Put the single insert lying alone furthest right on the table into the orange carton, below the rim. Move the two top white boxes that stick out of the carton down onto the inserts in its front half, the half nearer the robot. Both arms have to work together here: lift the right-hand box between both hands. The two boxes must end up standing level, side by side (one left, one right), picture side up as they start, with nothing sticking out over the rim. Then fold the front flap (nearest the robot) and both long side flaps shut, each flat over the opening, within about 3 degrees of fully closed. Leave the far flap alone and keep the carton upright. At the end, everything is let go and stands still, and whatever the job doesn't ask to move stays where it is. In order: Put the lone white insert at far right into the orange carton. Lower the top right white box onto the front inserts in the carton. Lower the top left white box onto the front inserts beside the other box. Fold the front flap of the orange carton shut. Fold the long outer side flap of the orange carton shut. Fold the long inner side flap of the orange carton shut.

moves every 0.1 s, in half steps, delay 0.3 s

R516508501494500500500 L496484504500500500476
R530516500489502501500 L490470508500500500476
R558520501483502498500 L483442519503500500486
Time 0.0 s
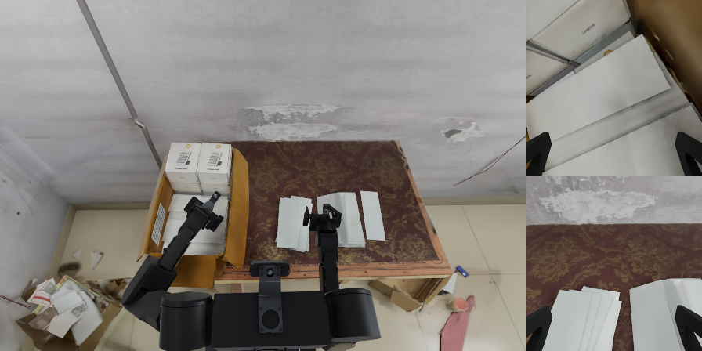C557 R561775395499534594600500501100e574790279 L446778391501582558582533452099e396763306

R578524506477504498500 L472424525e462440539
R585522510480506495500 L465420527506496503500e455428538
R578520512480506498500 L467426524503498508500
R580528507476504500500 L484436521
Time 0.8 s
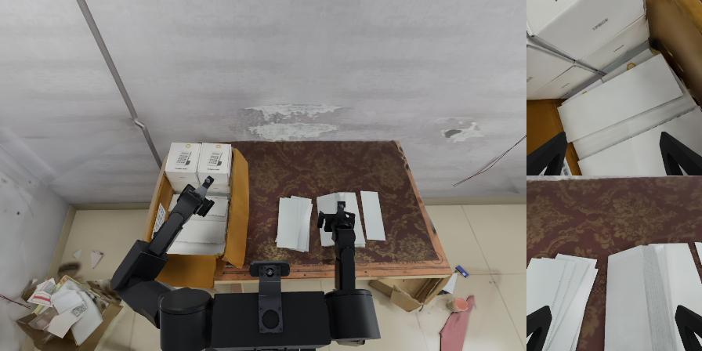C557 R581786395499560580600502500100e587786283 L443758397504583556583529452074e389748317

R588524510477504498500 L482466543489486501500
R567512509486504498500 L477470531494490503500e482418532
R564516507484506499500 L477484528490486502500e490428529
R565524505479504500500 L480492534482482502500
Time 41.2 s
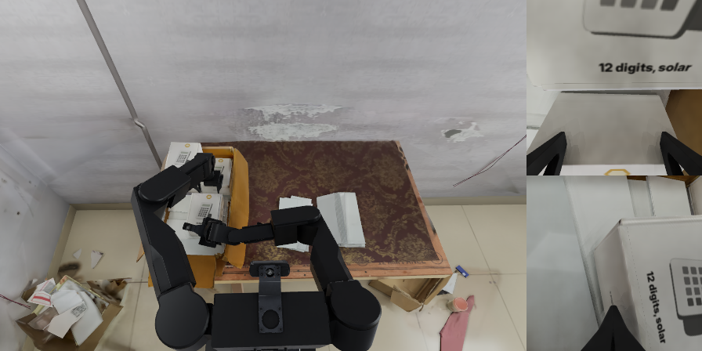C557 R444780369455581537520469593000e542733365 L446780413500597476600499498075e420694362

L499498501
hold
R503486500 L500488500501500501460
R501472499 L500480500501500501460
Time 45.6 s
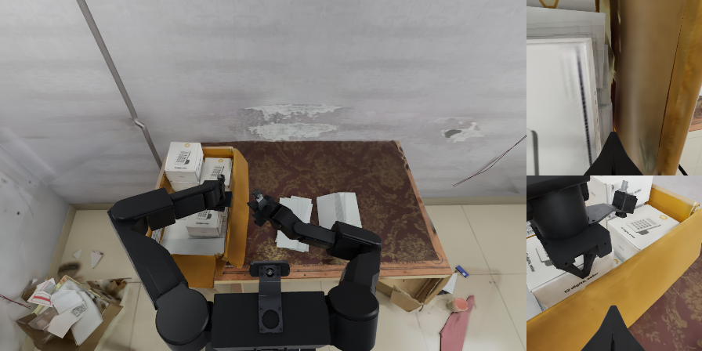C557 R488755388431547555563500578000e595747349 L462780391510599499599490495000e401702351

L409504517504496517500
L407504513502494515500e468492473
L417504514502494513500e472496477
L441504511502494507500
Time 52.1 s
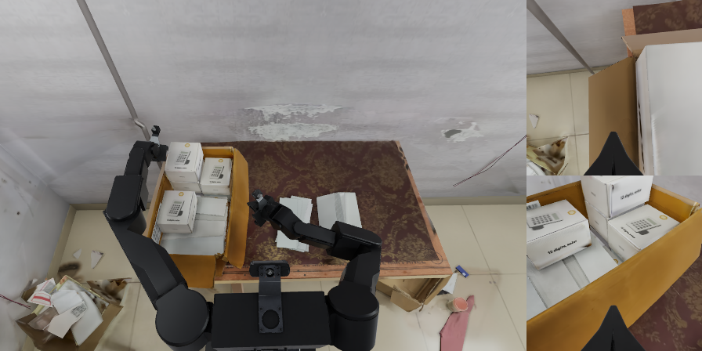C557 R488755388431547555563500578000e595747349 L394763449502587549600501493000e401699351

L622508505493510496500
L612506507494514495500
L622504511494516495500
L621504507494512495500
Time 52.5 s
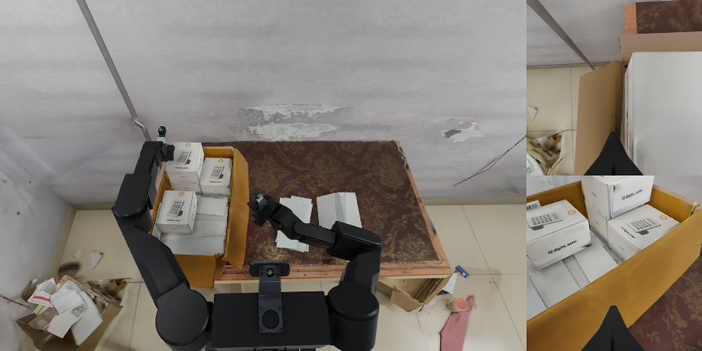C557 R488755388431547555563500578000e595747349 L401766449498589545600503499000e405701353

L602502506497512494500e522510515
L604502505497514494500
L597498507497508494500
L594506501494508495500
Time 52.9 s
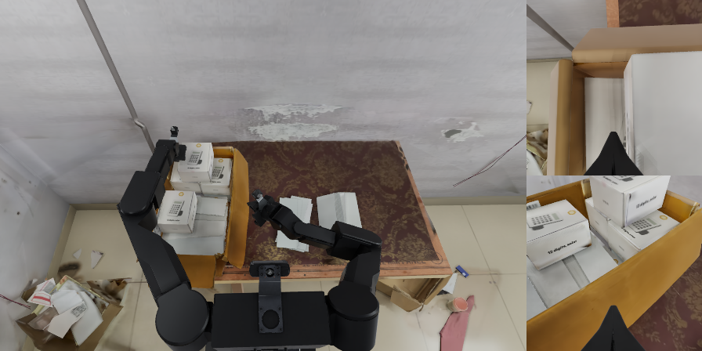C557 R488755388431547555563500578000e595747349 L414766450499591541600503496000e408701355

L588504504497512494500
L584504503500512494500
L574504502500510494500
L571504499498510493500
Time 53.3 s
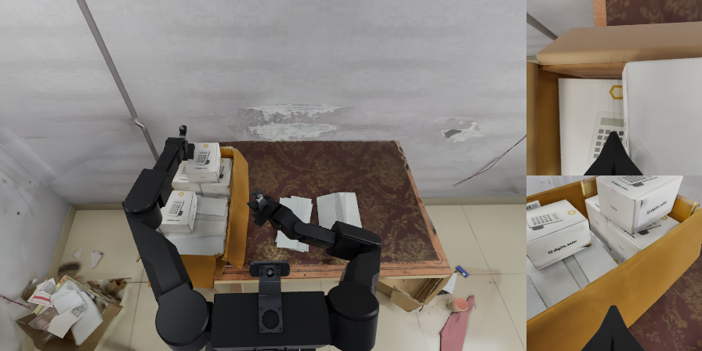C557 R488755388431547555563500578000e595747349 L420766450498592539600503497000e410701357

L572504501498510493500
L572504501498510496500
L567504501498510496500
L568504500500512494500
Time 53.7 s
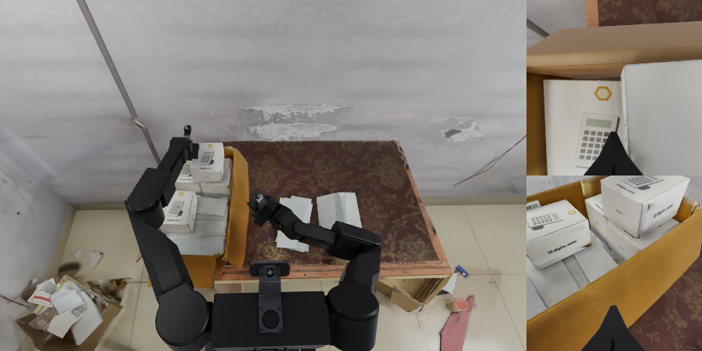C557 R488755388431547555563500578000e595747349 L425766451499592538600502497000e412701358

L565502500500510494500
L561504498500510494500
L557504500500510494500
L557504500500510494500
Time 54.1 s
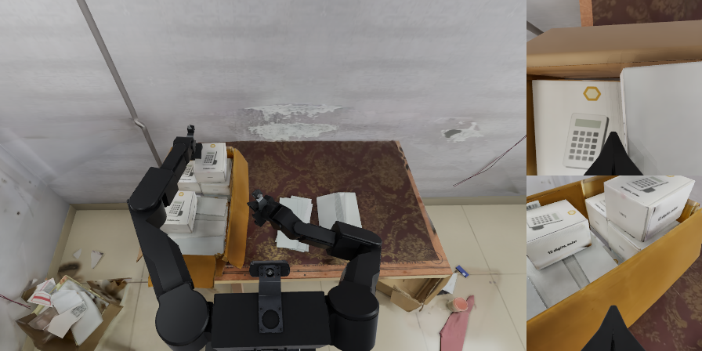C557 R488755388431547555563500578000e595747349 L427766451499593538600502497000e413701358

L555504502500510494500
L557504500500510494500
L557504500500510494500
L547504499498510496500
L521504498
L497504497
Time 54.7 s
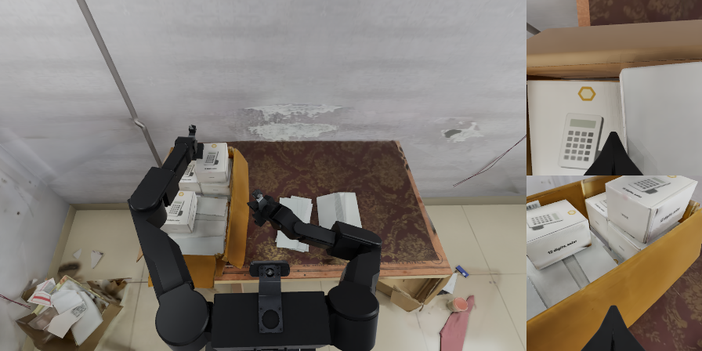C557 R488755388431547555563500578000e595747349 L432766451501593538600501495000e414701359

L494506497
L494504497
L494504497
L494504497
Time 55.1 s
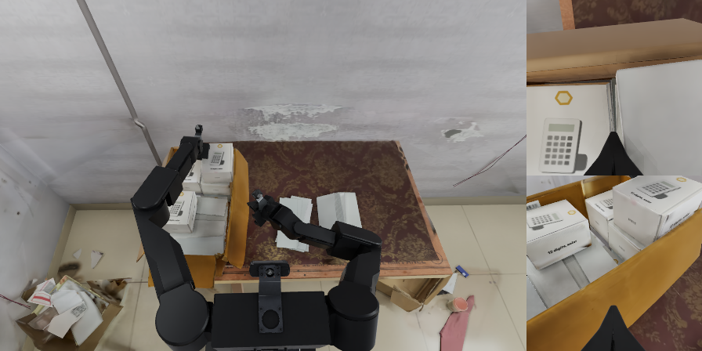C557 R488755388431547555563500578000e595747349 L435766451503593538600500492000e415701360

L494504497
L496504499
L499504499
hold
L496502499
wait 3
L493496502
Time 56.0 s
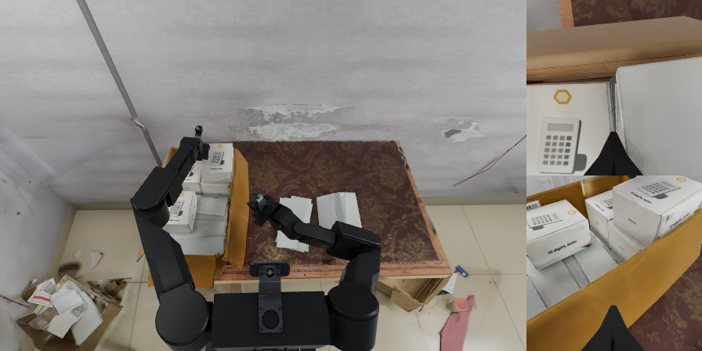C557 R488755388431547555563500578000e595747349 L435766451503593537600500492000e415701359

L489496501
L483472501
L479450502
L490426518508496500500
L507402534516494501500
L539418549521494500500
L560446559524494500500
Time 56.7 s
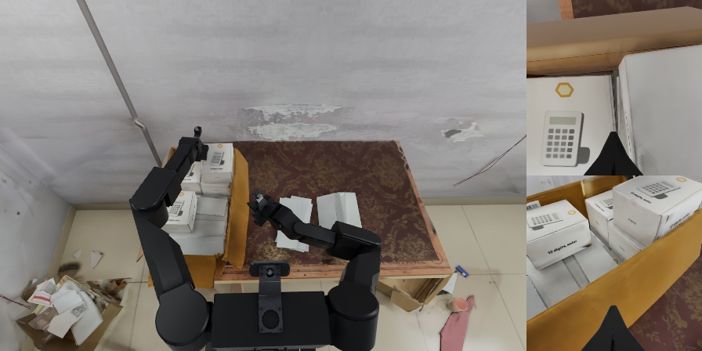C557 R488755388431547555563500578000e595747349 L433765449503594535600500492000e415700359

L566474552518496501500
L549482547516492501500
L523488543514488499500
L513496536511488499500
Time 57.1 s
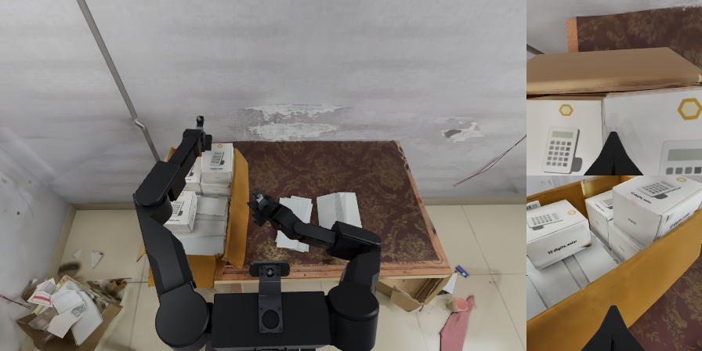C557 R488755388431547555563500578000e595747349 L444755458502589546600500495000e420697362

L517498529510492501500
L515496525509494502500
L506494517504496501500
L502492515504494501500
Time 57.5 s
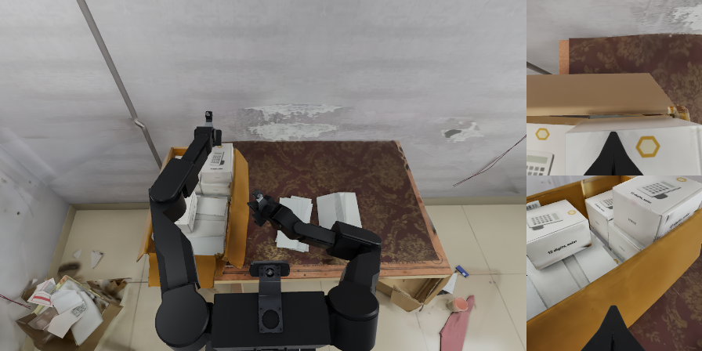C557 R488755388431547555563500578000e595747349 L449755464500585553600500500000e429698365

L501492514506494500500
L508494515506496500500
L509494514504496501500
L508494515504496501500
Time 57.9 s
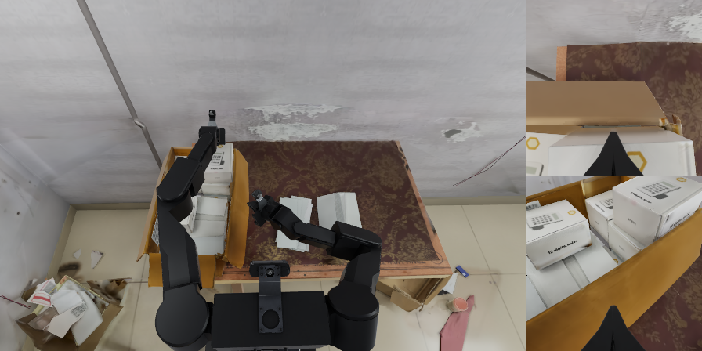C557 R488755388431547555563500578000e595747349 L451755467499583556600500502000e434699366

L505492515506496503500
L498494511
L495494506
L493494505
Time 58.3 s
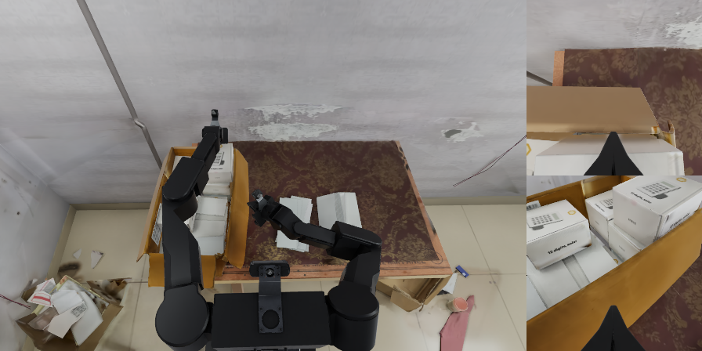C557 R488755388431547555563500578000e595747349 L454755469498582558600500503000e437699367

L493492505
L493492505
L493492505
L497492503
L500492503
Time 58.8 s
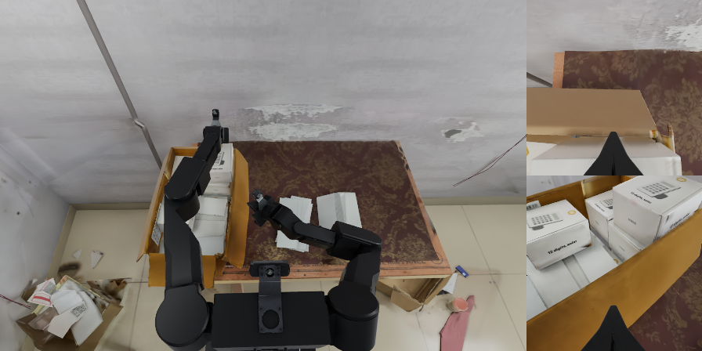C557 R488755388431547555563500578000e595747349 L454755469498581558600500504000e438700367

L503494503
L501494501
L500494503
L499496501
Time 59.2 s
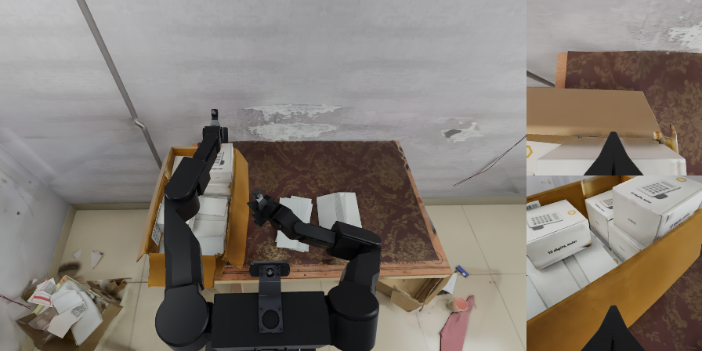C557 R488755388431547555563500578000e595747349 L453755469497581558600500505000e438699367

L499496501
hold
Le514474502
Le534452504
L482488502502502515500e536454503
L485482505502502510500
L496492504
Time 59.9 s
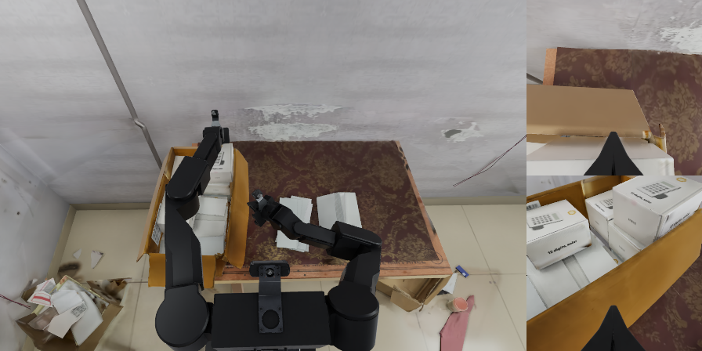C557 R488755388431547555563500578000e595747349 L455757469500582557600496505000e440697368

L497496506
L499496504
hold
L497496500
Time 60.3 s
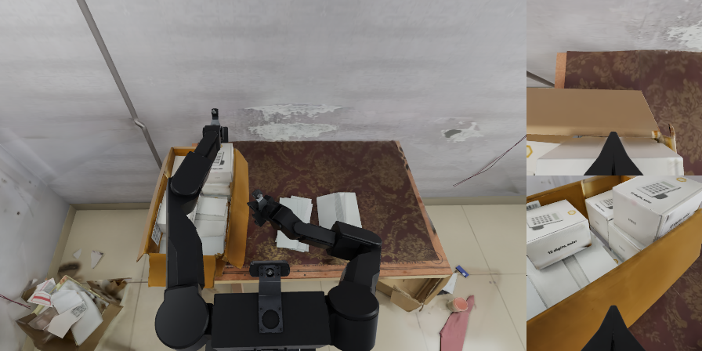C557 R488755388431547555563500578000e595747349 L453755469498582558600500505000e443694368

L501494501
L500494503
hold
hold
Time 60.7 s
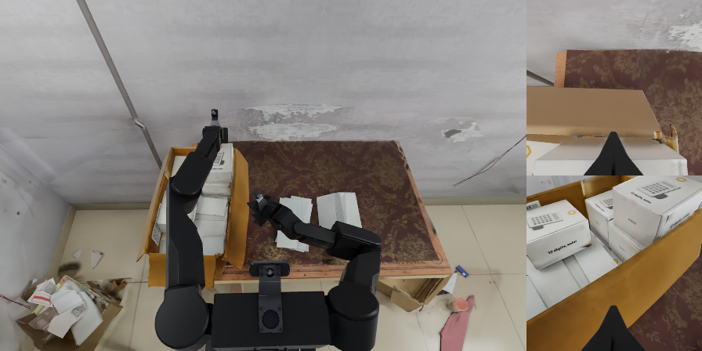C557 R488755388431547555563500578000e595747349 L453755469497582558600500505000e444693368

hold
R500500500501498496500 L499498501503498500540
R500500500501494490500 L500498500501498499540
R500498503503490481500 L503498497499502499540
R502496507504486474500 L500498500500502500540
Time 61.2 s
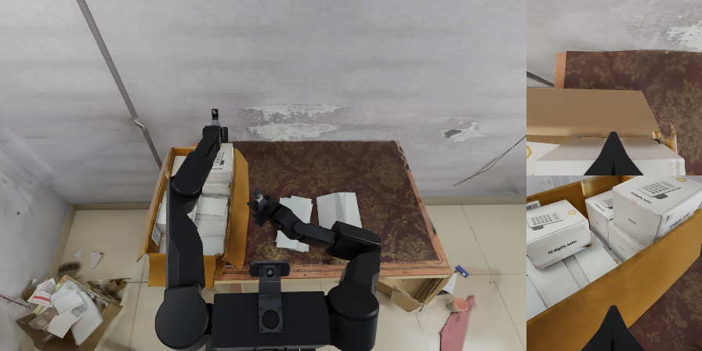C557 R488755387431548555562500578000e595746349 L453755470497581559600500505008e444693368

R502498507506484470500 L497498500500500500533
R506504511504484469500 L496500499500500500519
R502508515504484466500 L499508499501500501505
R500510521504484466500 L497516500
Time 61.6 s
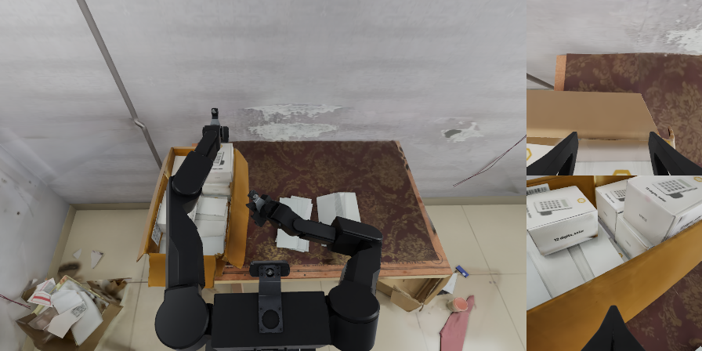C557 R487754386433557548552490585000e595740353 L453754470498581559600500504070e444693368

R488514525504482466500 L499530499
R480518525504482466500 L498546496
R469518523503482467500 L497556492494498500500
R466518523503484470500 L499564486492500500500
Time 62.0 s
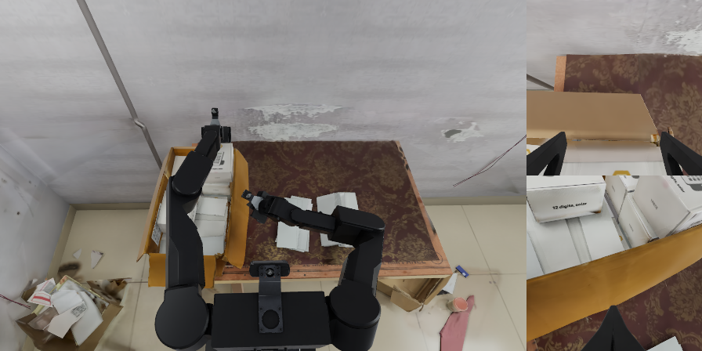C557 R489757388443570542537477590000e592730359 L454754470498580560600500504074e444694368

R460518523502490480500e443486524 L498550482487500499500
R454520521502494489500e443502518 L496536475482500499500
R450522517 L493526472480500501500
R448524518 L497526468477502501500
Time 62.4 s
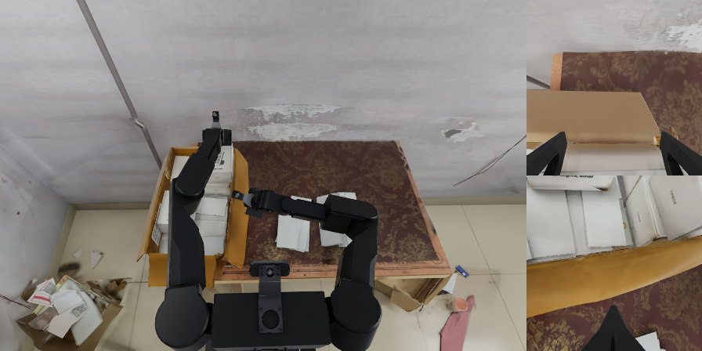C557 R484760391453580537522470593000e585723364 L454760469499582557600499503074e445696368

R447530517 L497526465477502501500
R446532515 L496528466479502500500
R446534515 L497526465479504500500
R446534518 L498528463480504501500
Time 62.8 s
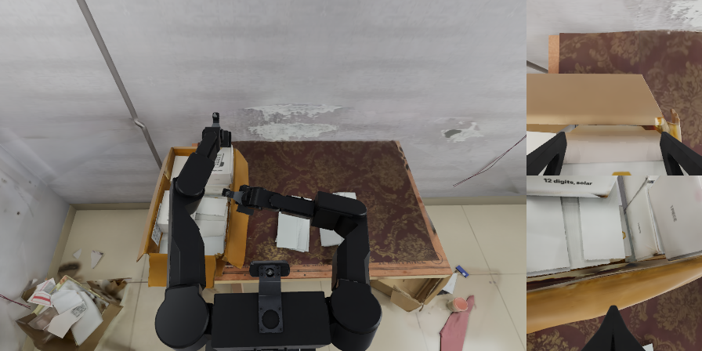C557 R475763395453580537521469593000e576724367 L454760465499588547600500502074e446695368

R447532520 L497528462480502501500
R449530521 L497528462482504499500
R451524521 L497530465482504499500
R456518522 L496530466483502501500
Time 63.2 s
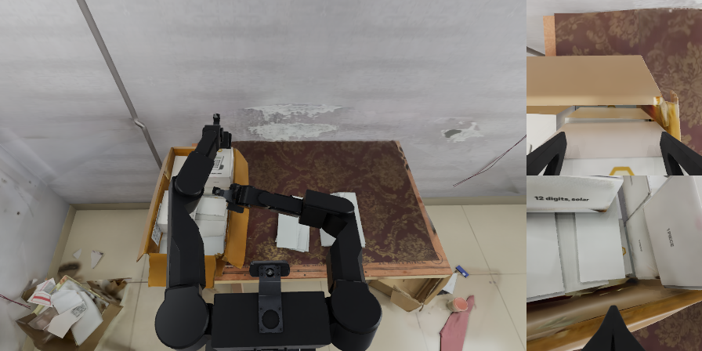C557 R466767399453580537521469593000e566724368 L454760460500593537600500500075e445693368

R467512516 L496532472489502501500
R472508516e465504500 L497532473489502501500
R474504514 L497532473487502499500
R471504511 L496532475489502501500
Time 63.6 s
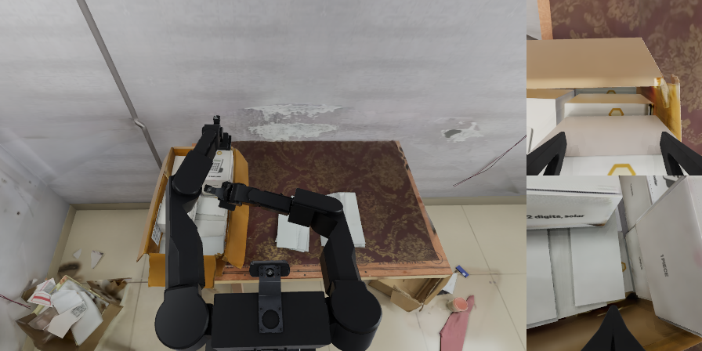C557 R459770403453581536521470593000e558725369 L454760457501595531600500499075e444692368

R474500508 L495532476489502501500
R478498507 L495532476489502501500
R478498507 L495532479489500501500
R475498507 L495532476489500501500
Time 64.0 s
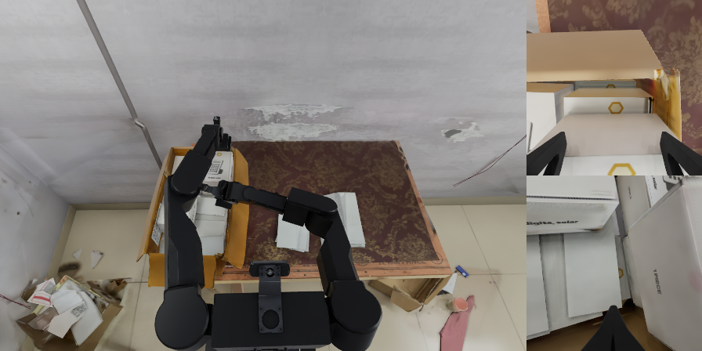C557 R456772405454581536520469593000e554725369 L454760456501596528600500498075e443691368

R475496507 L495532479492500500500e484518499
R480494504 L495530482492502500500
R487492502 L499532483493500496500
R489490501 L496534486494498497500
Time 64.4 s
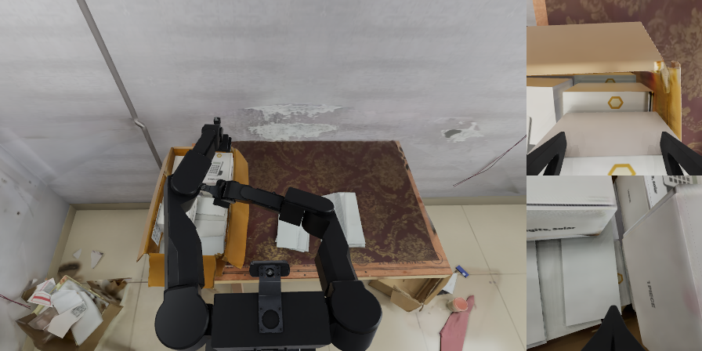C557 R454773406454581536520470593000e551725369 L454760454500597525600500497075e443691368

R489490501 L496534486494498497500
R489490501 L496534486
R489490501 L496532486
R490490499 L496530486
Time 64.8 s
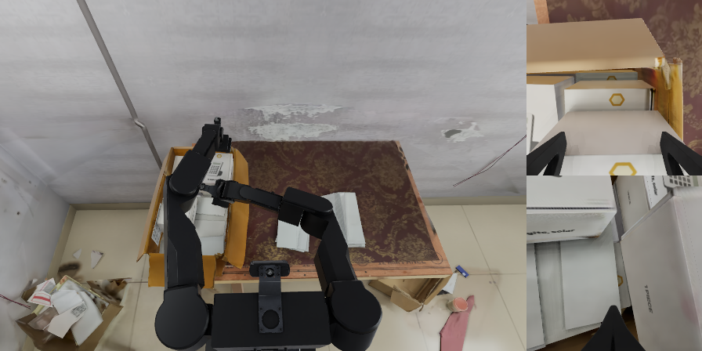C557 R453773406454581536520470593000e550725369 L454760454500597524600501496075e442691368

R494494500 L496530486
L498530487
L498530487
L498530487
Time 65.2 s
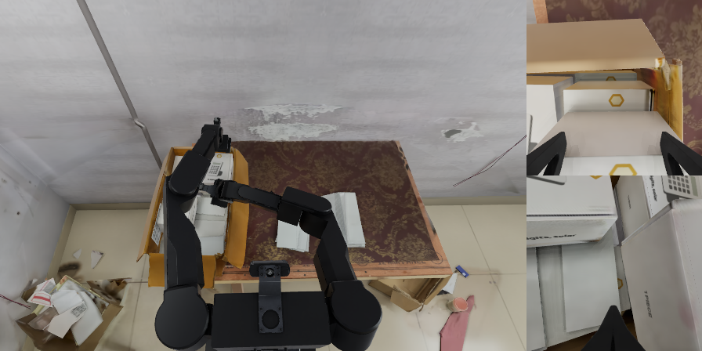C557 R452772406454581536520470593000e549724369 L454760454501597524600500497075e441692367

L496530486
L498530487
L496530486
L498530487
L498530487
R499498504 L497528492500500500500
R499498507 L498526496506500500500
R498500517 L500518503514502499500
R498502523 L505510510523504499500
R500502527 L508504515523504499500
R501500525 L509498519521504498500
